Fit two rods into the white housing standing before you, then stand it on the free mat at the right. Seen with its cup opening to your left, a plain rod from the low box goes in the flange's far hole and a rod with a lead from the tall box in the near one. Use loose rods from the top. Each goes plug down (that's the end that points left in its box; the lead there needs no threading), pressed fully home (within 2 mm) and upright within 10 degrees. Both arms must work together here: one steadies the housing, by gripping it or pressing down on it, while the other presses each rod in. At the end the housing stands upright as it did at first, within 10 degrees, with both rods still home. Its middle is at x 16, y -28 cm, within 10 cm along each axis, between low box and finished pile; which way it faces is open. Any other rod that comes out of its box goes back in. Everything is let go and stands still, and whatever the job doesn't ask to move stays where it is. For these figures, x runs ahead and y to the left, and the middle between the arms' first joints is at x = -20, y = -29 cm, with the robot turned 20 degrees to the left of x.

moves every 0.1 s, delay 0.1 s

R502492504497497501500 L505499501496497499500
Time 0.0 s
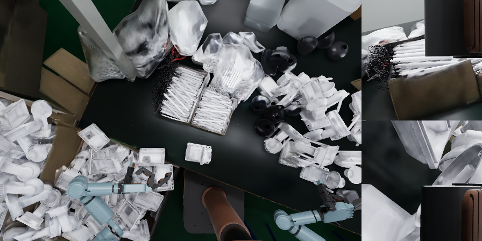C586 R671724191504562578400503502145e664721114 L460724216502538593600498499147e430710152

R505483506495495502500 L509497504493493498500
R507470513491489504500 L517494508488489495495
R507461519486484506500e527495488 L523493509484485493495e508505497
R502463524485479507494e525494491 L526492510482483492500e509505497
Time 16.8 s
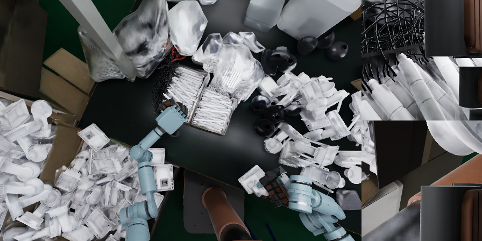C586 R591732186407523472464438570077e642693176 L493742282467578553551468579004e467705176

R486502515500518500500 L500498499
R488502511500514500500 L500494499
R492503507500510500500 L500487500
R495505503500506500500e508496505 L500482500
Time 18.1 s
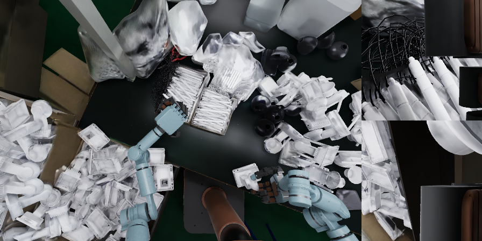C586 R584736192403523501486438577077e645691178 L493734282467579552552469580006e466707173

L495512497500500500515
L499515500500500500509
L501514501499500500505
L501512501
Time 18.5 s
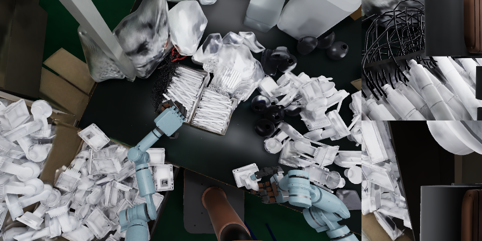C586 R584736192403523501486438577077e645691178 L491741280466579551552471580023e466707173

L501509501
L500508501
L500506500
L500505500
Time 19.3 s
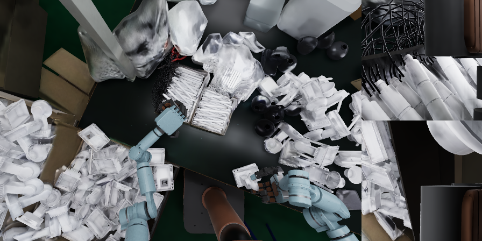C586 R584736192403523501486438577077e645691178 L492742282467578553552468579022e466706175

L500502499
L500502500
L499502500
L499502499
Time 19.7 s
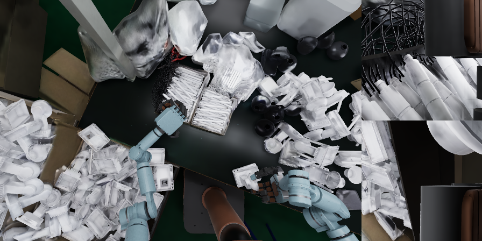C586 R584736192403523501486438577077e645691178 L492742282467578553552468579022e466706175

L500502499
L499494499500500500506
L497487499499500500506
L491482495498500501527
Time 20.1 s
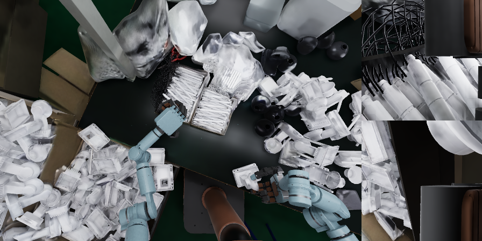C586 R584736192403523501486438577077e645691178 L492741281467579551552469580025e465707174

L485479491497500503525
L481485489496500504536
L479491489496499504527
L479498489496499504537
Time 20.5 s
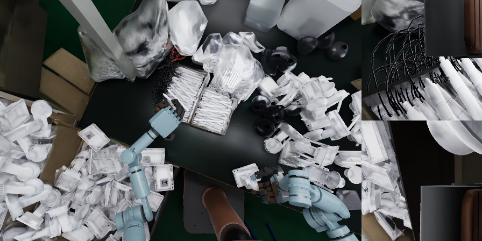C586 R584736192403523501486438577077e645691178 L485734277465581547552476582069e460709170

L479503489496500504527
L479508489495500503536
L480510489495500503526
L487513493497500502514
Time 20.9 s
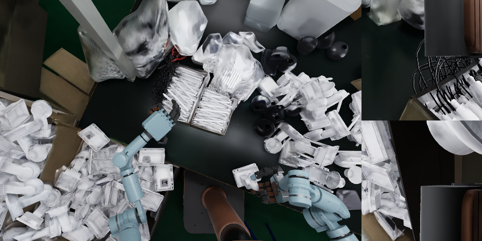C586 R584736192403523501486438577077e645691178 L477736273460583540553485583118e455710168

L494515497499500501505
L499509498
hold
hold
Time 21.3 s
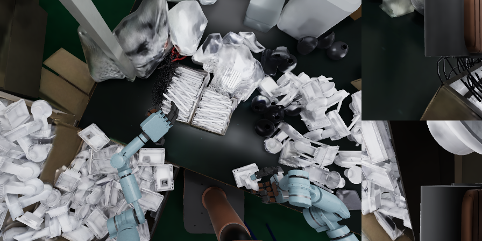C586 R584736192403523501486438577077e645691178 L474741271458582539553488584127e453711167

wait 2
L500501501
L500501502
L500502501
L501502501
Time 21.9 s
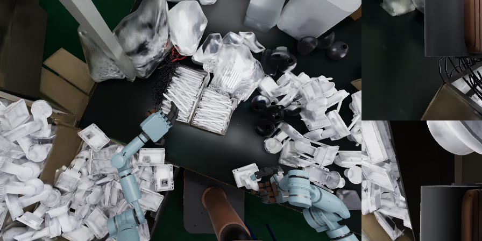C586 R584736192403523501486438577077e645691178 L474742271458583538553488584127e453710167

L501502502
L501501502501500500500
L501501501
L500503500
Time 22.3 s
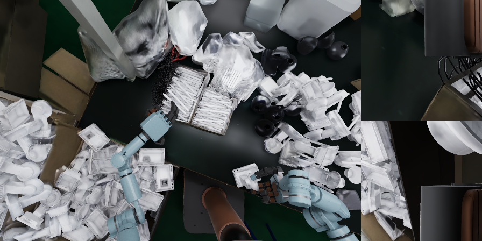C586 R584736192403523501486438577077e645691178 L474742272458582539553487584127e453710167

L500503500
L500502500
L500502500
L500503500
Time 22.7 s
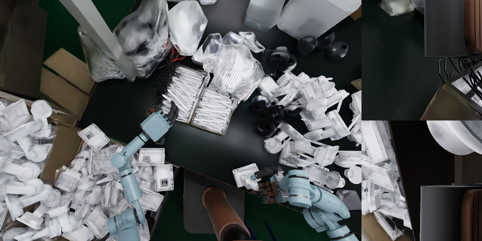C586 R584736192403523501486438577077e645691178 L474743272459582539553487584127e453710167

L500503500
L501503500
L501502501
L500502501
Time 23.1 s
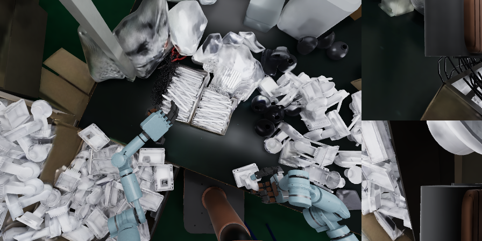C586 R584736192403523501486438577077e645691178 L474743272459582540553486584127e454710168

L500503500
L501502501
L502501502
L502501501
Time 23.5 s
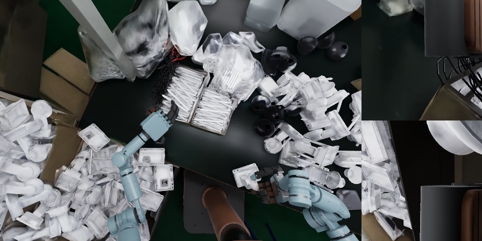C586 R584736192403523501486438577077e645691178 L474743273459582540553486584128e454710168

L502501501
L500500500
L500500500
hold
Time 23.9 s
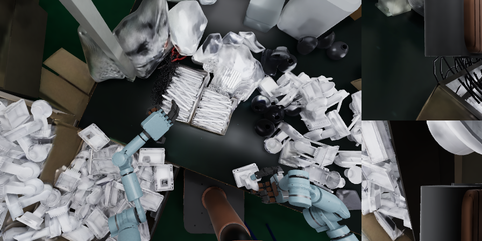C586 R584736192403523501486438577077e645691178 L475743273459582540553486583127e454710169

hold
L498499500
L495498499
L494499501
L494500503
L496500503
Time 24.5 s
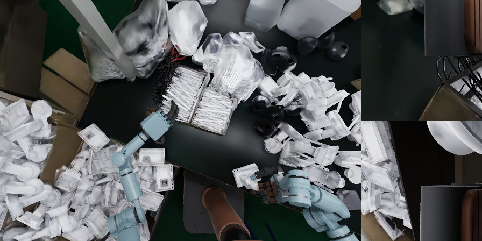C586 R584736192403523501486438577077e645691178 L474743273460583539553486583128e454709169

L499500504
L501500505
L501500504
L501500504
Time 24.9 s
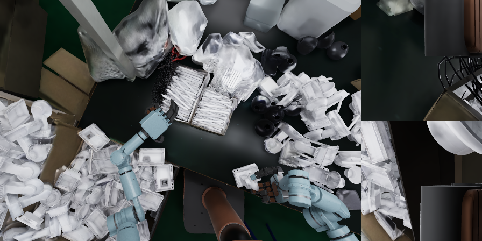C586 R584736192403523501486438577077e645691178 L473744274460583539553487583128e453708171

L502500504
L502500504
L502501503
L502500503
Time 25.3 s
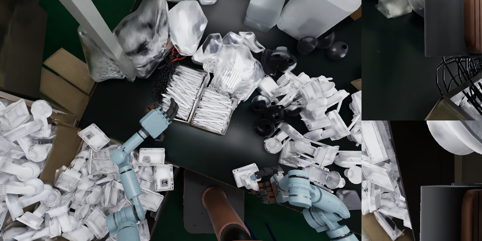C586 R584736192403523501486438577077e645691178 L473743276459583539553487584128e454707172

L502500502
L502501502
L502501502
L502500502
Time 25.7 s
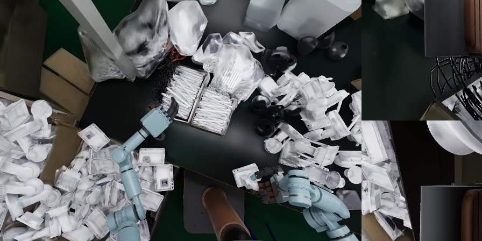C586 R584736192403523501486438577077e645691178 L474743277459583539553486584127e454706173

L501500502
L501500502
L501501502
L501501502
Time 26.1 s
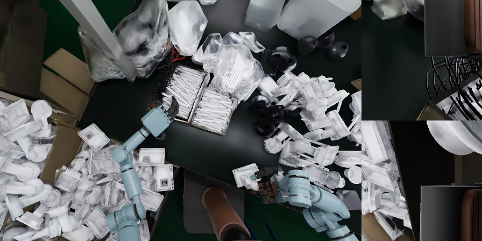C586 R584736192403523501486438577077e645691178 L475743277459582539553486584126e455706173

L502501502
L502500502
L501500502
L501501502
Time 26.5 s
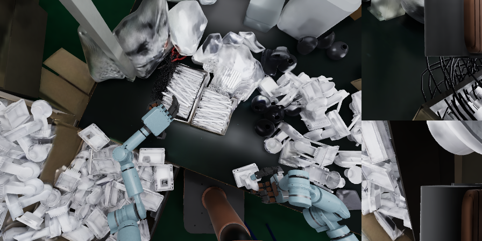C586 R584736192403523501486438577077e645691178 L475743278459582540553486584126e455705174

L501501502
hold
hold
hold
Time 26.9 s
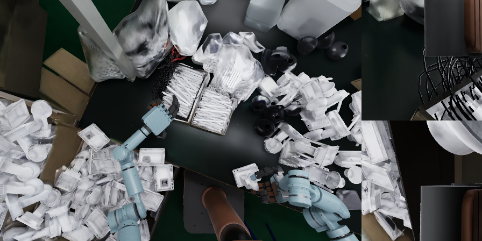C586 R584736192403523501486438577077e645691178 L476742279460582540553486584125e455705175

hold
L500500498
L500500496
L499501496
L499501497
L500501497
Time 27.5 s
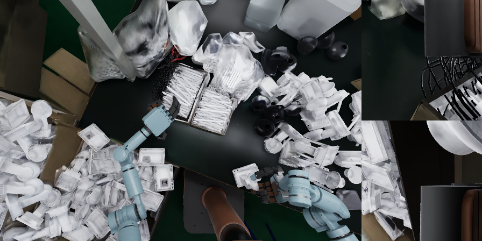C586 R584736192403523501486438577077e645691178 L476743277459582540553486584127e455706173

L500501497
L499500497
hold
L500501499
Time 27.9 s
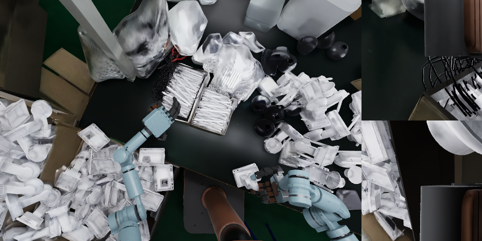C586 R584736192403523501486438577077e645691178 L476743276459582540553486583128e455707172

L500501498
L500501497
L499500498
L499500498
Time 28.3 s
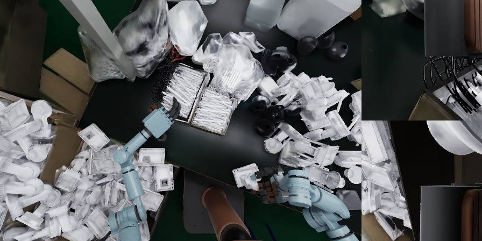C586 R584736192403523501486438577077e645691178 L476743276459582540553486583128e455708171

hold
L500501498
L500501498
L500500498
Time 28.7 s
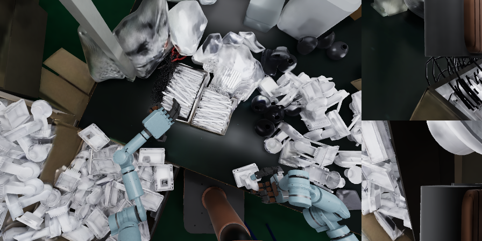C586 R584736192403523501486438577077e645691178 L476743275459582540553486584128e455708170

L500500498
hold
hold
hold
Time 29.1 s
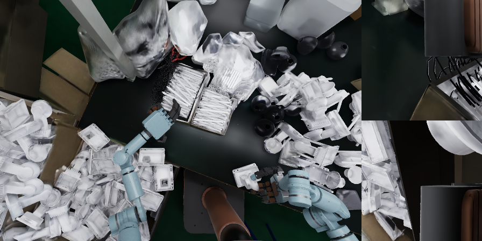C586 R584736192403523501486438577077e645691178 L476743274459582539553486584128e455709170

hold
L499500499
L499501497
L499501497
L499501497
L499501497
L499501497
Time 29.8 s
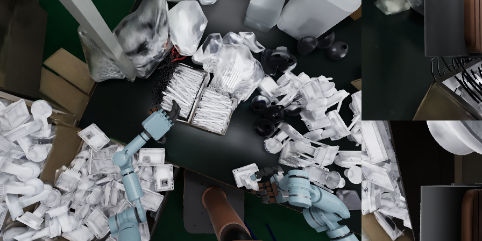C586 R584736192403523501486438577077e645691178 L475744273459582540553486584129e455710169

L499500498
L499500498
L498501498
L499501498
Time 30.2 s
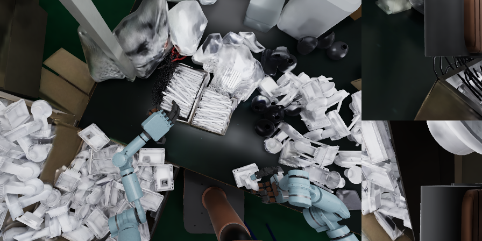C586 R584736192403523501486438577077e645691178 L475743272459582540553486584129e454710168

L500500498
L499500498
L499501497
L499500497
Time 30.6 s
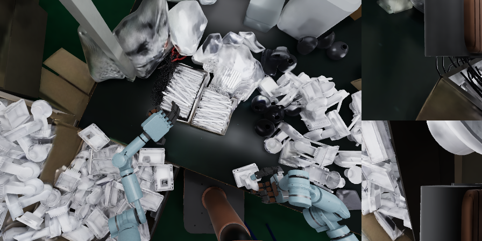C586 R584736192403523501486438577077e645691178 L475744271459582540553486584129e454711167

L499500498
hold
hold
hold
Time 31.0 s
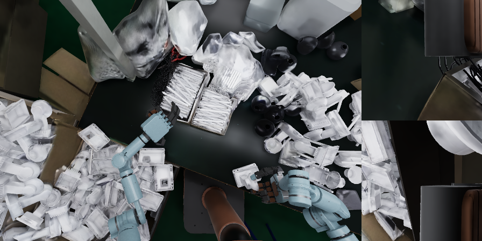C586 R584736192403523501486438577077e645691178 L474744271459582539553486584129e454711166

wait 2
L499500500
L499500501
L499500502
L499500502
L499500502
L498500503
L498500503
